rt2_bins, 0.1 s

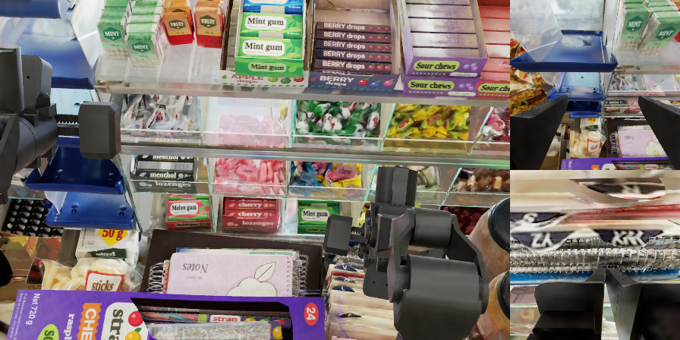R 361 -253 96, 40 -9 -91, 16 99 -3, 0. L 349 200 437, 76 -3 -64, -2 -100 2, 86. Camera -121 -65 1061, 54 3 -84, 5 -100 0

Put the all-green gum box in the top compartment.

0 121 128 127 130 131 126 255 128 128 128 128 128 128 0
